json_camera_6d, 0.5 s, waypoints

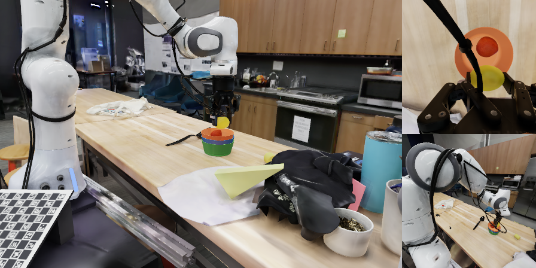R 74 -40 990, -2 96 27, 85 -13 51, 58. Camera 344, 1 -96 -27
{"arm": {"position": [0.074, -0.040, 0.990], "rotation": [-0.527, -0.238, 0.816, 0.850, -0.125, 0.512], "gripper": 0.058}}

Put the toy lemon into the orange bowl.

{"arm": {"position": [0.074, -0.007, 0.998], "rotation": [-0.527, -0.241, 0.815, 0.849, -0.126, 0.512], "gripper": 0.017}}
